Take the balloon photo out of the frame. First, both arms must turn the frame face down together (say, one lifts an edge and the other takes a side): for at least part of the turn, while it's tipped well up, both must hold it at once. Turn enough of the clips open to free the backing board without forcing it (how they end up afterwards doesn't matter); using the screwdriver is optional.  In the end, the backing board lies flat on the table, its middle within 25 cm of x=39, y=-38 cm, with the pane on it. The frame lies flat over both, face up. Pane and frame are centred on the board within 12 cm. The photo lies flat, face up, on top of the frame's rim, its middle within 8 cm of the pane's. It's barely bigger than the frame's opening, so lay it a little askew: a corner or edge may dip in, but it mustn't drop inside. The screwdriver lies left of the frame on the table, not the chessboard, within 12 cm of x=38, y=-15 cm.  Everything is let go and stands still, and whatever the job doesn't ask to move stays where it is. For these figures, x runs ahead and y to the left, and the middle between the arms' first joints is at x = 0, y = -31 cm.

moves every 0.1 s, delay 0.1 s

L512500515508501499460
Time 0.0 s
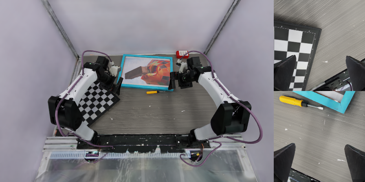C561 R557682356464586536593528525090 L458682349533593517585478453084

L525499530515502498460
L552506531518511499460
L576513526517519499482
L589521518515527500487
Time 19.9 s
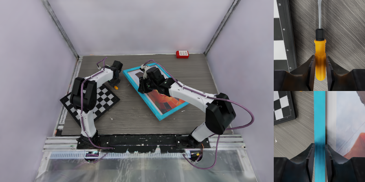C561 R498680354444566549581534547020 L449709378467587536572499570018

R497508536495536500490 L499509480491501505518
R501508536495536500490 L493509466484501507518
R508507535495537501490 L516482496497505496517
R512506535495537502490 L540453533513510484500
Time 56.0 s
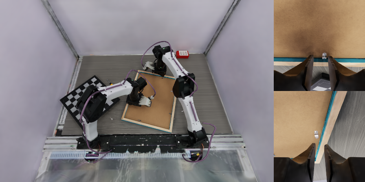C561 R544703397496600509508491599017 L485710342508600501472503404026

L497511495497502502473
L499508497498501501473
L500507497498496501483
L500506497499491500493
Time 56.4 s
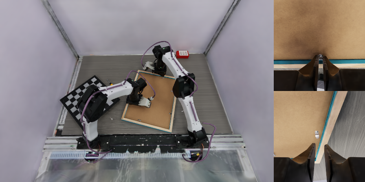C561 R544703397496600509508491599017 L484711341506600499471501404007

L501506496499479500493
L501506495498467500493
L501506496498453500493
L502506496497444499493
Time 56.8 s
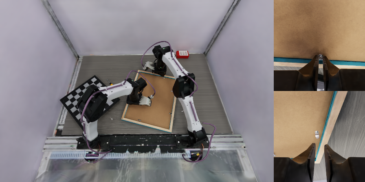C561 R544703397496600509508491599017 L484711340507600502495502400007

L502506497497437499493
L502506497497434499493
L502506498496430498493
L502506498496429498493
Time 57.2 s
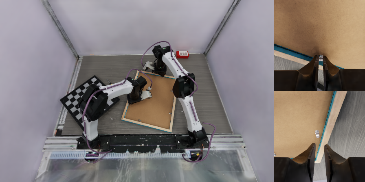C561 R544703397496600509508491599017 L484711341505600505540503408007

L502507498496429498493
L503506498497431498493
L503506498497433499493
L503506498497434499493
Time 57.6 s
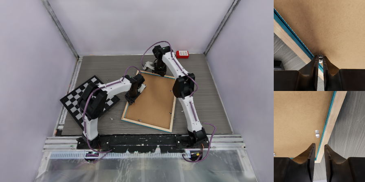C561 R544703397496600509508491599017 L484711341503600508590501456007

L503506498497434499493
L503507499497434499493
L503506499498434498493
L503506499499434498493
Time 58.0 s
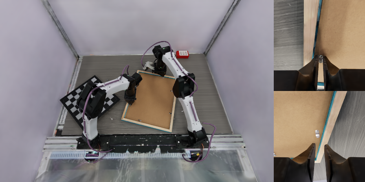C561 R544703397496600509508491599017 L483711341498600507599501513007

L503506499499433498493
L503506500499433499493
L502506500499436499493
L501506500500439499493
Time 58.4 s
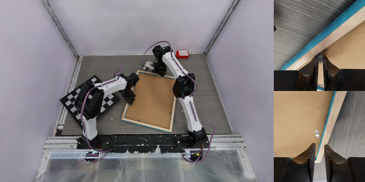C561 R544703397496600509508491599017 L483711341496600504580501560007

L502506500500449499493
L502506499500458499493
L502506499500470500493
L502506499500479500493
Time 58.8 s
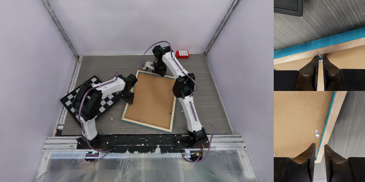C561 R544703397496600509508491599017 L483711341494600502550501587007

L499506496499486501493
L496506492497491503493
L492500486495494505514
L487494480492495507509
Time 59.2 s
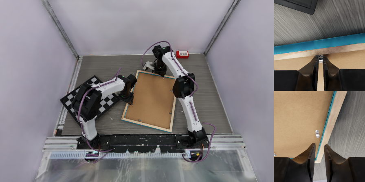C561 R544703397496600509508491599017 L483711341494600502542501591007

L496480491497496503508
L505465505504497499500
L505466506504497499500
L506470506505498498500
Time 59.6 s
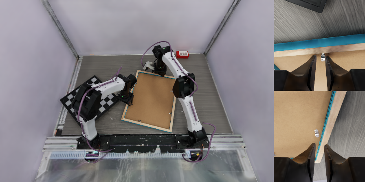C561 R544703397496600509508491599017 L483708340493600500541503591016

L503478502503498499500
L501483499502498500500
L501483500502498500500
L502483501503498499500
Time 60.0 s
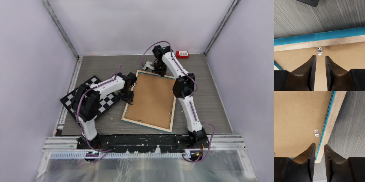C561 R544703397496600509508491599017 L483706340494600500540503591016

L503485502503498499500
L502489501503499499500
L501495500
hold
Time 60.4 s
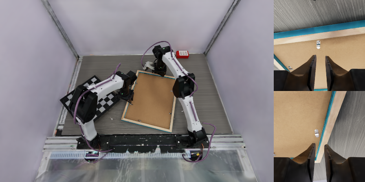C561 R544702397496600509508491599017 L483702341495600503539499592016

L499502500
L499502501
L499502500
L500502500
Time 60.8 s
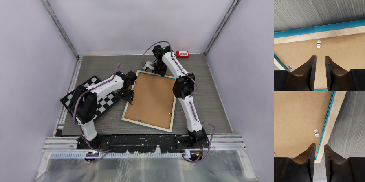C561 R544702397496600509508491599017 L483702341495600503539499592016

L500502500
L500502500
L500502500
L500502500
hold
R496494492505502502510 L503495515498512502510
R493487483510504505510 L506488529497525503510
R497484455508506504508 L507489536498542504508
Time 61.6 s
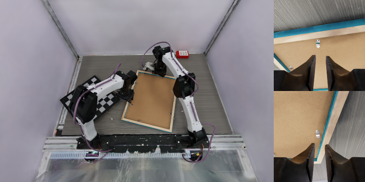C561 R545705391498600506509495599026 L486699344495600504545499589026

R495475443509507505500 L502496530497555505500
R493482434506507505500 L492503521496562507500
R496494427502508504500 L492504521496566507500
R499504425498510503500 L494504524497568505500
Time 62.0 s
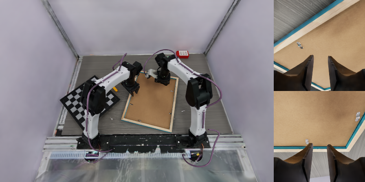C561 R547697368496599510513491599027 L490697354496600507584500555026

R500508423497511503500 L495504526497570505500
R498507424497511503500 L495504527497570504500
R497507423497510504500 L495505527496571504500
R496509431497508504500 L496506525496571504500
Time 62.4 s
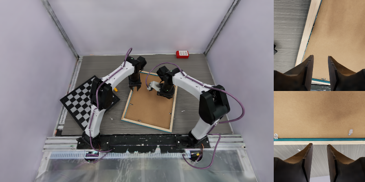C561 R549698339496600507521494598027 L492697365498599511599504486026

R497513438496507504500 L498507524495571503500
R498515456495506503500 L500508522495571502500
R499517469494505502500 L501509521495571502500
R497513484495505501500 L506510525498571500500
